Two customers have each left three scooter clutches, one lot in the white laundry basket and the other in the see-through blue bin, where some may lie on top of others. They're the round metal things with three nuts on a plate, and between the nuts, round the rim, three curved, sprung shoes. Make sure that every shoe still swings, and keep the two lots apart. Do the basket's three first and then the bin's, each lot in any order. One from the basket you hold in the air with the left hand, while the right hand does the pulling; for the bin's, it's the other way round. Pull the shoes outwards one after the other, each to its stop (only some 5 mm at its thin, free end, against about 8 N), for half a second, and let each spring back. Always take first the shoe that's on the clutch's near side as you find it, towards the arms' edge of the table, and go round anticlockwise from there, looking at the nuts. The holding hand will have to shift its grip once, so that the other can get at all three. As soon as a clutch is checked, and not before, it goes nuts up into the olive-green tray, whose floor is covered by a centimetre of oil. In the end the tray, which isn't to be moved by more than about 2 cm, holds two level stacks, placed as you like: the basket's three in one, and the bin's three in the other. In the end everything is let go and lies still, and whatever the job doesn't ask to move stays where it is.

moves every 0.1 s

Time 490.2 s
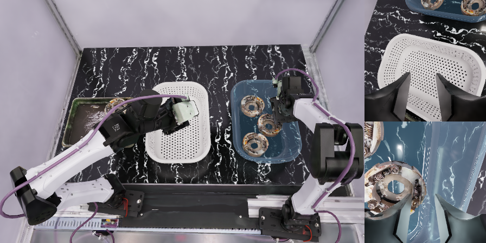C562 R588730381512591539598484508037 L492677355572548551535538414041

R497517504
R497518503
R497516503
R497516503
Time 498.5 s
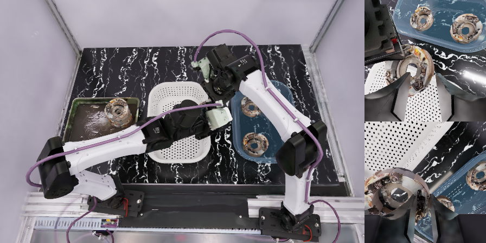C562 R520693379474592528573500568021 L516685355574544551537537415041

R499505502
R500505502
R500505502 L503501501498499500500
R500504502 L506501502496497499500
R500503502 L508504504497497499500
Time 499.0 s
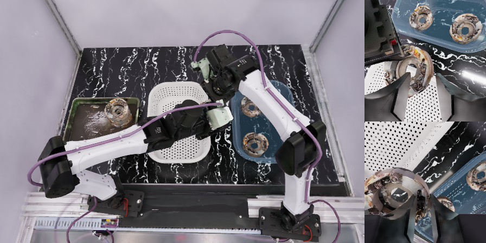C562 R520693379474593527573500568021 L517686355573545551538535414041

R500502502 L509505505498498499500
L509505506
L510505507
L509505507
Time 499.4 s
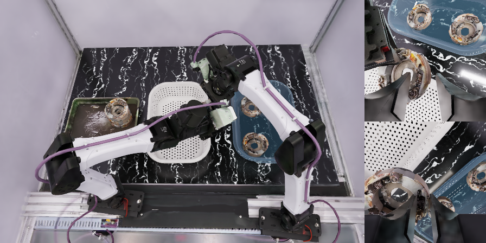C562 R520694380474593527573500568021 L519689356572547551539534414041

L508503507
L505501506
L504502506
L505503506
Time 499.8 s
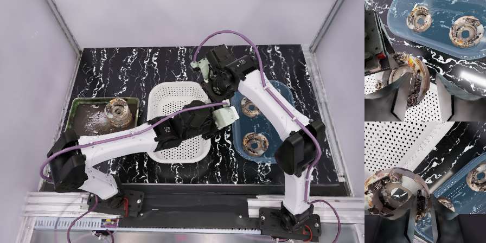C562 R520694380474593528573500568021 L521690357573546551539534414041

L505505506
L504505504
L502503503
L500500502
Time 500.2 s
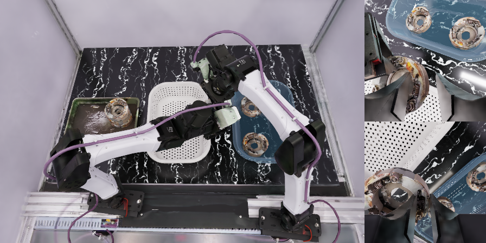C562 R520694380474593528573500568021 L523692358573545551539534414041

L499500503
L499501502
L499501502
L499501502
L499501501
L499501502
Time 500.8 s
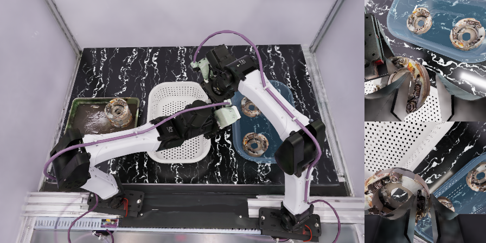C562 R520694380474593528573500568021 L523691358573545552539534415041

L499501501
hold
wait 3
L499501500
L498502501501500502500
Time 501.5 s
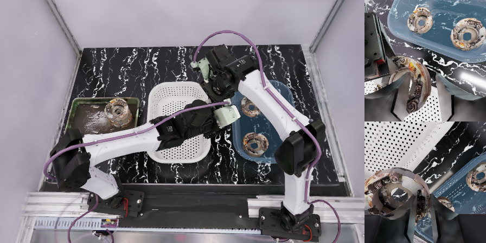C562 R520694380474593528573500568021 L522691359573545552540534415041

L498502501501500502460
L498502501501500501460
L498502501500499501474
L499502499500500501477
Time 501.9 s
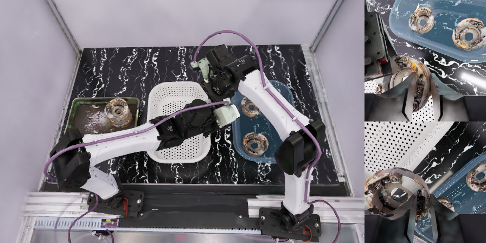C562 R520694380474593528573500568021 L522691359572545553541534415024

L499502499500500501477
L499502499500500502477
L499502499
L499502499
L501502499500495501490
L502502499500490501490
L504502500499485501490
L506501499499482501490
L504501499498483501490
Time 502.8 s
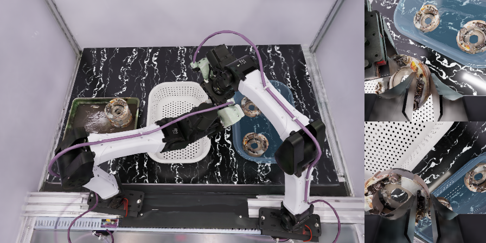C562 R520694380475593528572499570020 L524692359565545561549536421023

R499500498 L502501499498485500490
R498500498 L500500499498490500490
R498500498 L499500499498493500490
R498500498 L498500499498495500490
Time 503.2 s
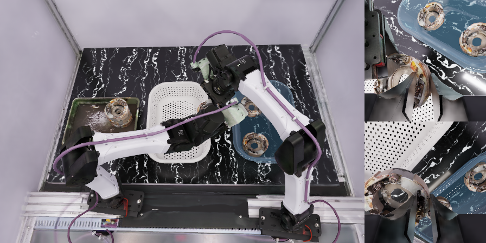C562 R520694380475593528572499569020 L525692359561546565555535424023

R498500498 L499500499499496500490
R498500499 L499500499499496500490
L499500499499497499490
hold
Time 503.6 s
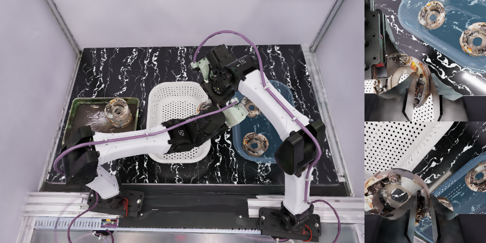C562 R520694380475593528572499569020 L525692359559546566556535425023

hold
hold
hold
hold
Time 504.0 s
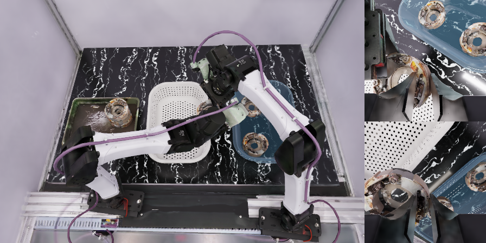C562 R520694380475593528572499569020 L525692359559546567557535426023

L500500500500498500490
L500500501500497500490
L501500501500496500490
L502500501500495500490
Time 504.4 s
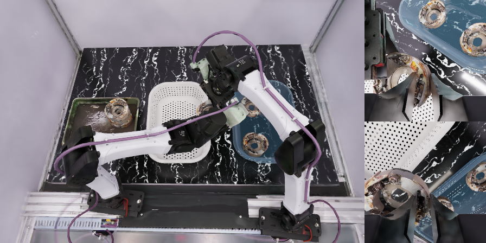C562 R520694379475593527572499569021 L525692359557546568559534427023

L502499501500496500490
L501499501500496500490
L501498501
L501498501
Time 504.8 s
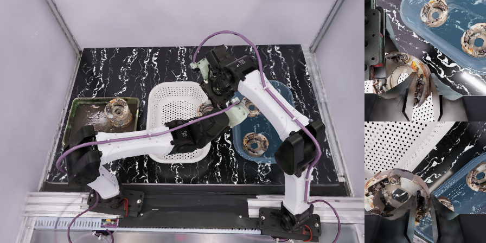C562 R520694379474593527572500569021 L525692359555547569561534428023

L501498501
L501498501
L501498501
L501498501
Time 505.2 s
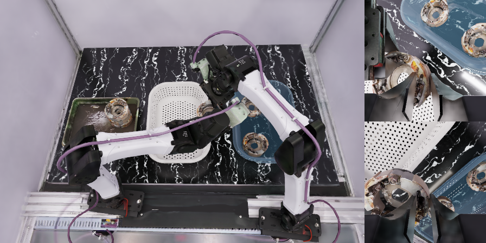C562 R520694379474593527573500569021 L525692359554547569561534429023

L501498501
L501498501
L501497501
L501497501
L501498501
L501498501
L501498501
L501498501
L501497501
L501498501
L501498501
L501498501
L501498501
L501498501
L501498501
L501498501
L501498501
L501498501
L501498501
L499498500501508499490
L497498500501516499490
L495498499501524499518
L492499496501530499518
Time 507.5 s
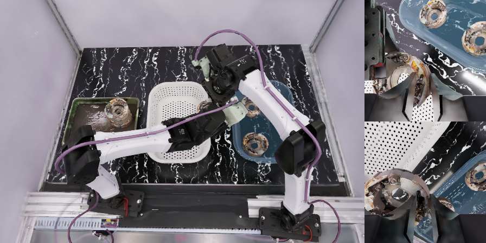C562 R520694381475592530576500565021 L524692361560546565555535424031

R499501495499496499490 L493495490501525498517
R500501494499494498490 L494497483500521501500
R501501495500495498490 L491494473499515503500
R502501495499495498490 L486488470497511503500
